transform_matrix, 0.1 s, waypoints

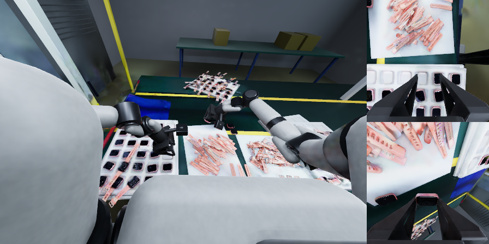R 569 -104 84, 22 46 -86, 1 88 47, 43. L 328 89 130, 0 -46 -89, -100 -7 4, 50. Base. Camera 60 56 567, 70 -2 -71, 1 -100 4
right matrix: -0.976 0.010 0.216 0.569 0.110 0.883 0.456 -0.104 -0.187 0.469 -0.863 0.084; gripper: 0.043
left matrix: 0.078 -0.997 -0.003 0.328 -0.885 -0.068 -0.460 0.089 0.458 0.038 -0.888 0.130; gripper: 0.050
base: 0.000 0.000 0.000

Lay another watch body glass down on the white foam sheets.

right matrix: -0.976 0.012 0.216 0.577 0.094 0.922 0.376 -0.109 -0.194 0.387 -0.901 0.075; gripper: 0.032
left matrix: 0.085 -0.996 0.004 0.321 -0.927 -0.081 -0.367 0.097 0.366 0.028 -0.930 0.129
base: 0.000 0.000 0.001
